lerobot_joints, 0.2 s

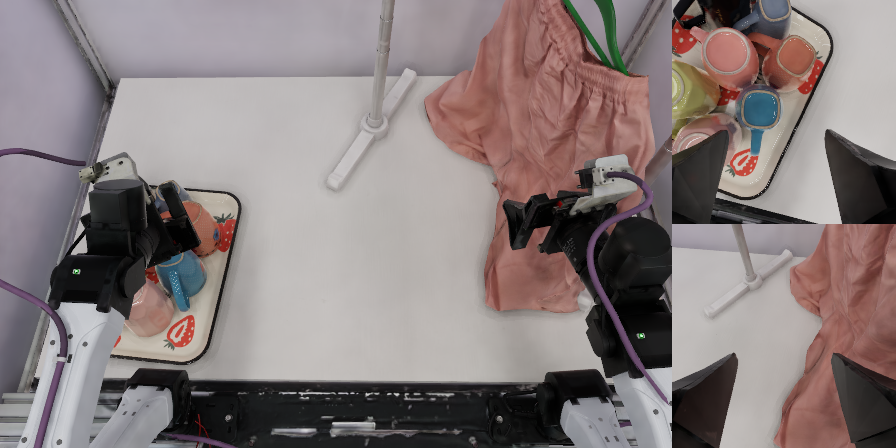R joints 4 30 36 -15 -10 4, 257 -250 268, 95 26 -15, 25 -97 -9, 83. L joints -3 46 50 -46 -12 -21, 236 315 197, 72 16 -67, 34 -93 14, 83. Camera -170 17 948, 50 3 -87, 1 -100 -3
{"right_j1.pos": 3.9, "right_j2.pos": 30.1, "right_j3.pos": 36.2, "right_j4.pos": -14.9, "right_j5.pos": -10.2, "right_j6.pos": 3.9, "right_grip.pos": 100, "left_j1.pos": -2.8, "left_j2.pos": 46.4, "left_j3.pos": 49.7, "left_j4.pos": -45.9, "left_j5.pos": -12.0, "left_j6.pos": -21.3, "left_grip.pos": 100}

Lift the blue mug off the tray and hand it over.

{"right_j1.pos": 3.9, "right_j2.pos": 30.1, "right_j3.pos": 36.2, "right_j4.pos": -14.9, "right_j5.pos": -10.2, "right_j6.pos": 3.9, "right_grip.pos": 100, "left_j1.pos": 1.6, "left_j2.pos": 57.1, "left_j3.pos": 56.3, "left_j4.pos": -51.6, "left_j5.pos": -6.1, "left_j6.pos": -17.2, "left_grip.pos": 100}
